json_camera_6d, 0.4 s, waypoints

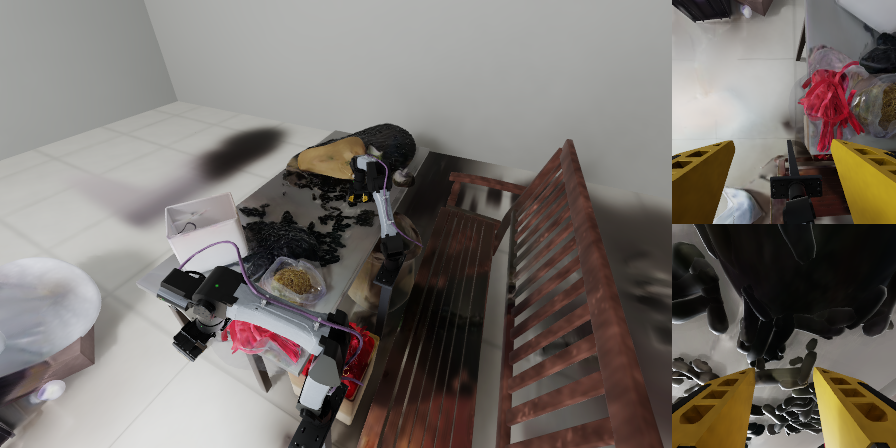R 120 -135 1577, -1 73 68, 100 1 1, 53. L -307 258 694, -38 55 74, 48 -57 67, 93. Camera 950, 0 -77 -64
{"right": {"position": [0.120, -0.135, 1.577], "rotation": [-0.003, -0.681, 0.732, 1.000, 0.006, 0.010], "gripper": 0.053}, "left": {"position": [-0.307, 0.258, 0.694], "rotation": [-0.791, -0.609, 0.051, 0.479, -0.567, 0.670], "gripper": 0.093}}

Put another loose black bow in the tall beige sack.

{"right": {"position": [0.188, -0.131, 1.506], "rotation": [-0.172, -0.637, 0.751, 0.985, -0.112, 0.131], "gripper": 0.048}, "left": {"position": [-0.307, 0.258, 0.694], "rotation": [-0.791, -0.609, 0.050, 0.480, -0.567, 0.669], "gripper": 0.093}}
